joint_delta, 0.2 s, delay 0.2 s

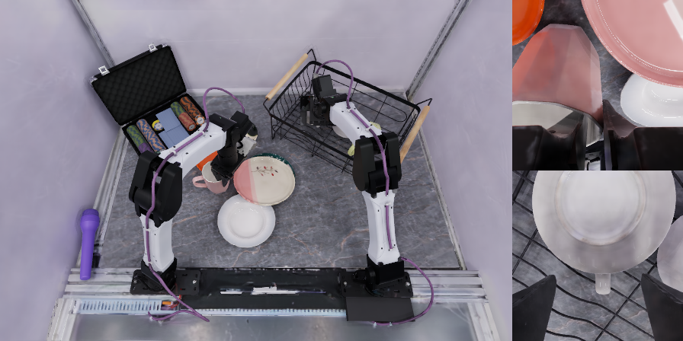R joints 14 135 114 -34 9 12, 552 -175 66, 58 0 -82, 1 -100 0, 84. L joints -30 114 91 -68 -3 4, 300 145 90, 0 4 -100, -56 -83 -3, 11. Camera -154 7 969, 49 3 -87, 2 -100 -3

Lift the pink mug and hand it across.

R507428497429497514501 L498491536457499498489
